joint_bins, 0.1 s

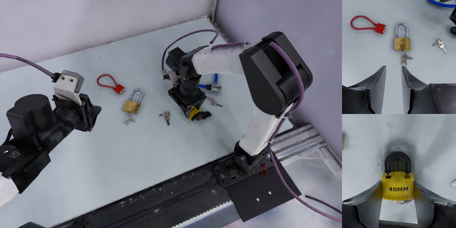R joints 17 96 56 -44 0 0, 254 -228 25, 11 3 -99, 29 -96 0, 43. L joints -39 63 40 1 0 0, 279 77 194, 72 -60 -36, -64 -77 1, 21. Camera -111 -10 700, 48 -18 -86, -37 -93 -1

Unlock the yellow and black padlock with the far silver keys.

128 128 128 128 128 128 176 128 128 128 128 128 128 65
